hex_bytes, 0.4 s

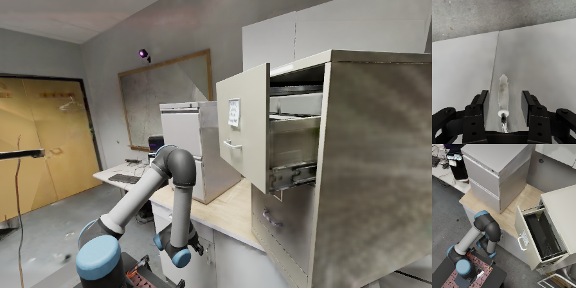R -147 829 842, 23 95 21, -70 1 71, 36. Camera 669, -1 23 97, 100 6 0

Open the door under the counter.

79F8048D2800800800927
